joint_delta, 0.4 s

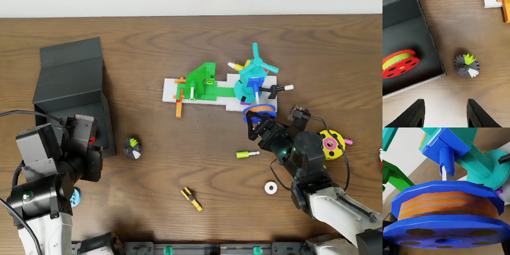R joints 16 79 16 42 -11 48, 337 -125 134, 83 43 -36, 4 -68 -73, 85. L joints 16 52 51 -57 15 23, 234 277 210, 56 -8 -82, -16 -99 -1, 34. Camera 42 40 915, 33 2 -94, 0 -100 -2

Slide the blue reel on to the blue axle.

R490534511526487494459 L500500500500500500501
